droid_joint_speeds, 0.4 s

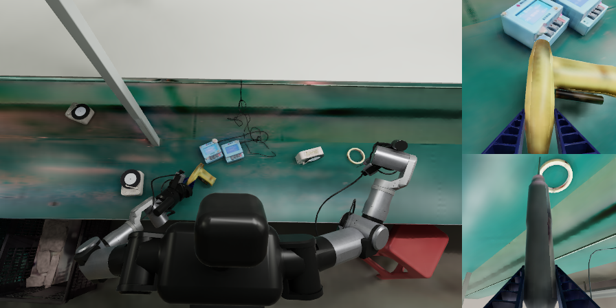R joints -25 -64 -19 -70 -35 76 119, 424 -701 284, 35 -42 -84, 77 64 0, 33. L joints 3 54 -38 -111 5 17 50, 339 177 62, 67 -43 -60, -48 -87 10, 33. Camera 45 -18 1282, 34 -1 -94, 2 -100 1

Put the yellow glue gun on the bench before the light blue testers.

[0.00, 0.00, 0.00, 0.00, 0.00, 0.00, 0.00, 1.00, -0.04, -0.20, -0.06, 0.35, -0.09, -0.20, 0.06, 1.00]
